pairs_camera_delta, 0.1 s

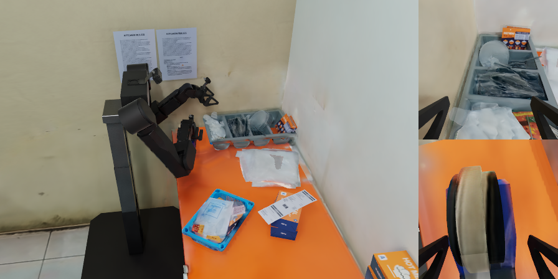R -106 -5 2165, 6 44 90, 99 7 -10, 99. L 29 -236 2133, 87 24 43, 24 55 -80, 98. Camera 1262, 0 -83 -56

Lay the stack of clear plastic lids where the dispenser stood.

R: position x=-3 y=+2 z=-1 rotation rx=-0.3 ry=-0.2 rz=+0.3 grip=+1 | L: position x=+0 y=+0 z=+0 rotation rx=+0.0 ry=+0.0 rz=-0.1 grip=+2
